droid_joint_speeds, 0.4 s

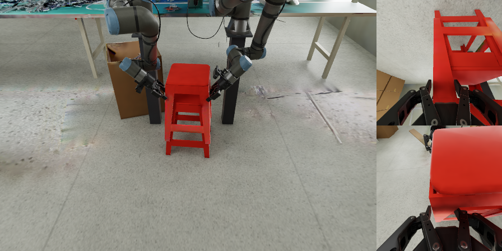R joints 105 -156 -132 3 53 114, -378 -100 -261, 6 65 -76, 100 -9 0, 63. L joints 104 -175 -127 55 135 120, -355 155 -263, -7 -74 -66, 100 -9 -1, 63. Camera -1612 -3 553, 76 2 -64, 1 -100 -1

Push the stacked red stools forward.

[0.01, 0.02, -0.02, -0.02, 0.00, 0.01, 0.00, -0.01, 0.02, -0.02, -0.01, 0.01, -0.02, 0.00]
